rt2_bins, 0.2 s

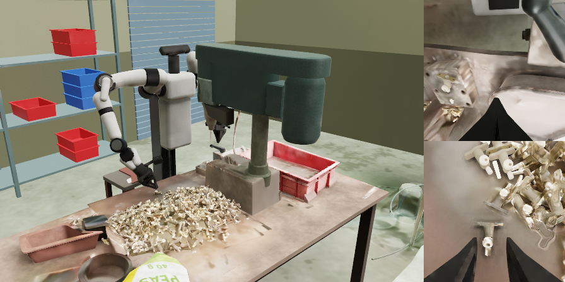R 264 -336 51, 25 53 -81, 90 -43 -1, 29. L 168 152 122, 11 -26 -96, 8 96 -25, 0. Camera 1577 -1185 832, -69 63 -34, 67 74 0

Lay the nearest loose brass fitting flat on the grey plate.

0 126 130 119 128 128 128 170 128 128 128 128 128 128 255
